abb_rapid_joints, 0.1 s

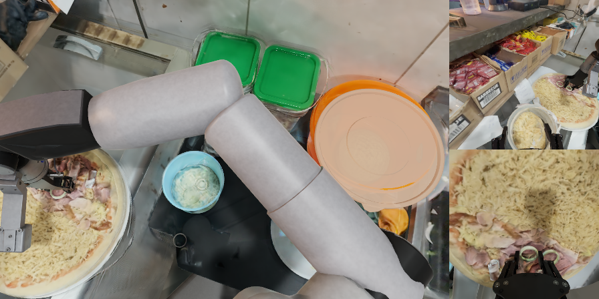R joints 100 2 -111 -60 21 10 68, 507 66 232, 14 10 -99, 70 69 17, 35. L joints 73 64 -100 -116 -69 56 -43, 365 421 451, 74 -33 -59, -40 -92 1, 70. Camera 123 -92 885, 29 -25 -92, -67 -74 0
T_ROB_R: MoveAbsJ [100.4,1.6,-111.1,-59.8,21.5,9.7,68.4], vmax, fine, tool0;
T_ROB_R: g_MoveTo 34.8;
T_ROB_L: MoveAbsJ [72.8,63.7,-100.1,-115.5,-68.8,56.5,-42.9], vmax, fine, tool0;
T_ROB_L: g_MoveTo 70.4;

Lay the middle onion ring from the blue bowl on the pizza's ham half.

T_ROB_R: MoveAbsJ [100.1,1.5,-111.2,-59.6,21.3,9.6,68.2], vmax, fine, tool0;
T_ROB_R: g_MoveTo 49.8;
